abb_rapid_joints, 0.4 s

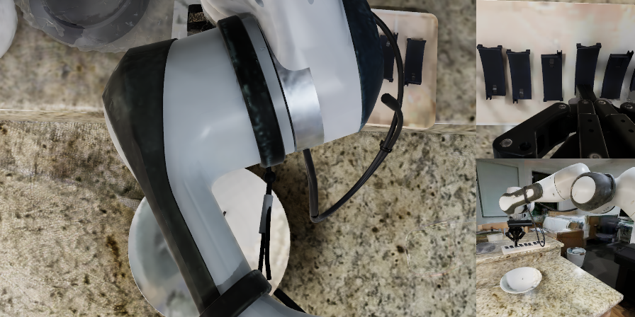R joints 12 48 8 -58 -7 112 22, 768 220 146, 11 0 -99, 3 100 1, 2. Camera 554 222 803, 12 1 -99, 3 -100 -1
MoveAbsJ [12.0,47.6,7.5,-57.9,-7.5,112.5,21.8], vmax, fine, tool0;
g_MoveTo 1.8;

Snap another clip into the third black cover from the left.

MoveAbsJ [12.2,48.6,7.7,-53.1,-7.3,108.0,21.1], vmax, fine, tool0;
g_MoveTo 0.7;
